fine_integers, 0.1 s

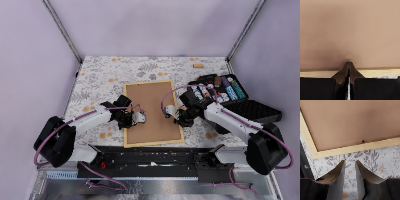R 185 -152 71, 3 38 -92, 99 -11 -1, 20. L 187 148 28, 1 -41 -91, -100 -7 2, 0. Camera -121 11 854, 51 2 -86, 0 -100 -2
18524,-15200,7053,-21192,-18951,-4128,1970,18693,14784,2835,20520,-19097,4227,0

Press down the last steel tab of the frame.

18582,-15088,7155,-21129,-18957,-4191,1976,18462,15140,3151,20647,-19119,4056,0
